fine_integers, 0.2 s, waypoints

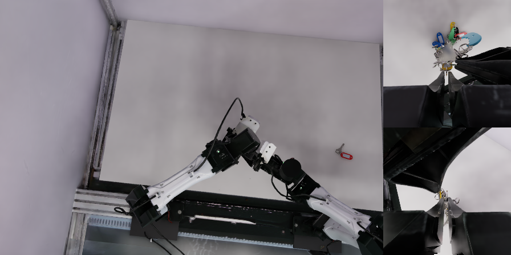R 229 29 203, 45 88 -12, 89 -46 0, 1. L 229 64 215, 45 -23 -87, -46 -89 0, 3. Camera 11 173 1369, 23 3 -97, 11 -99 0
22931,2912,20265,-16587,-10104,-14658,137,22922,6369,21517,28400,-6956,7649,322

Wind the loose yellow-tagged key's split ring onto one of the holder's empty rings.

22940,2902,20254,-16609,-10103,-14648,0,22926,6189,21739,28308,-7119,7645,0
